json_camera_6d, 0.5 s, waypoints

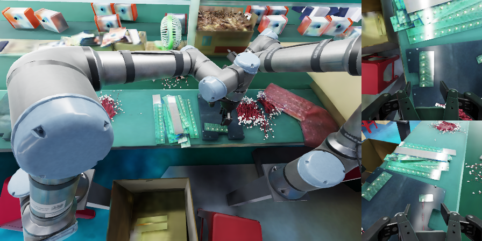R 220 -188 852, -59 63 50, -41 -77 49, 63. L 195 -9 728, -2 54 84, 9 -84 54, 62. Camera 731, 3 -55 -84
{"right": {"position": [0.220, -0.188, 0.852], "rotation": [-0.695, -0.088, -0.714, -0.410, -0.768, 0.493], "gripper": 0.063}, "left": {"position": [0.195, -0.009, 0.728], "rotation": [-0.996, -0.084, 0.029, 0.086, -0.837, 0.541], "gripper": 0.062}}

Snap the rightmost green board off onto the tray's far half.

{"right": {"position": [0.221, -0.190, 0.851], "rotation": [-0.694, -0.089, -0.715, -0.408, -0.769, 0.492], "gripper": 0.062}, "left": {"position": [0.194, -0.010, 0.727], "rotation": [-0.996, -0.085, 0.030, 0.087, -0.837, 0.541], "gripper": 0.062}}
